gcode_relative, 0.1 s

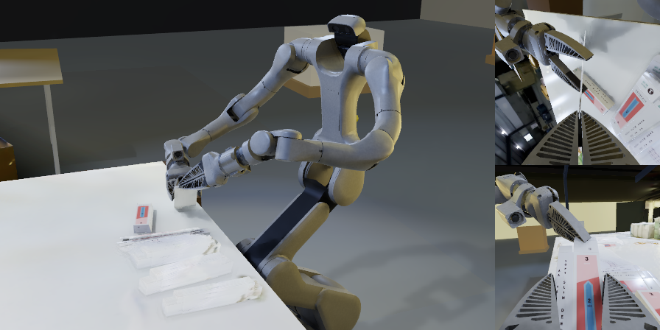R 335 -74 93, 38 92 -11, 92 -39 -6, 80. L 372 -18 154, 41 -75 -51, 17 62 -77, 1. Base. Camera 1161 1427 816, -55 -76 -34, -81 58 0

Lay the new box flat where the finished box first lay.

T1 G91 G1 X0.0 Y0.0 Z0.0 A-0.1 B0.0 C-0.1 S78.6
T2 G91 G1 X0.0 Y0.0 Z0.0 A0.0 B0.0 C0.0 S0.0
